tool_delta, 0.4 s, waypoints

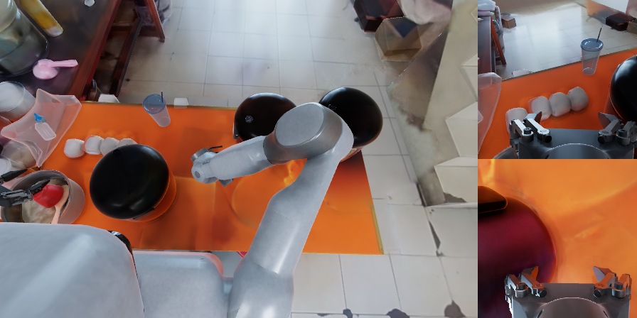R 0 873 366, 27 83 48, -75 49 -43, 88. L -628 663 208, 31 59 75, 92 2 -40, 89. Camera 931, 2 92 38, 100 -2 0

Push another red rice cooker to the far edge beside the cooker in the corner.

R507491507500500499501
